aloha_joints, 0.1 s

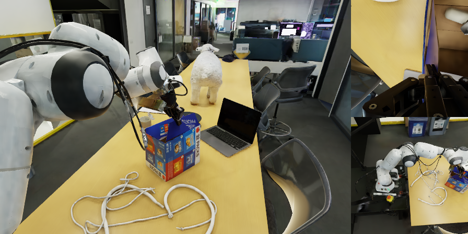R joints 12 35 -13 -80 -15 126 38, 774 -35 277, 22 -31 -93, 49 85 -17, 4. Camera -7 -272 706, 85 27 -44, 30 -95 -1
[0.207, 0.603, -0.220, -1.403, -0.267, 2.207, 0.664, 0.05]

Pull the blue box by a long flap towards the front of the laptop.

[0.189, 0.545, -0.229, -1.485, -0.212, 2.258, 0.817, 0.00]
